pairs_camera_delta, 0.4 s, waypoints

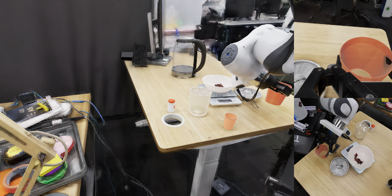R 547 -32 698, 84 31 45, 30 43 -85, 71. Camera 411, -2 -88 -48

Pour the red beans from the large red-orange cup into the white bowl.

position x=+5 y=+25 z=+9 rotation rx=+2.9 ry=+0.6 rz=-4.0 grip=-40
